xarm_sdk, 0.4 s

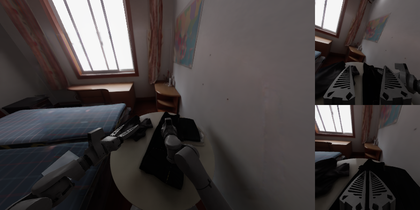R 574 -40 149, 90 0 -43, 3 -100 8, 9. L 439 204 261, 87 -46 -14, -39 -84 37, 119. Base. Camera 49 25 668, 84 1 -54, 0 -100 -2
right.set_servo_cartesian([574.3, -39.7, 148.8, 169.8, -64.3, 11.0])
right.set_gripper_position(64)
left.set_servo_cartesian([438.9, 204.4, 261.3, 110.6, -66.5, 43.0])
left.set_gripper_position(843)
base.move(0.0, 0.0, 0.0)

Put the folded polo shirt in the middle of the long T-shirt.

right.set_servo_cartesian([573.5, -20.0, 117.6, 169.8, -63.6, 9.4])
right.set_gripper_position(0)
left.set_servo_cartesian([438.9, 204.4, 261.3, 110.7, -66.5, 43.0])
base.move(-0.2, 0.0, 0.0)
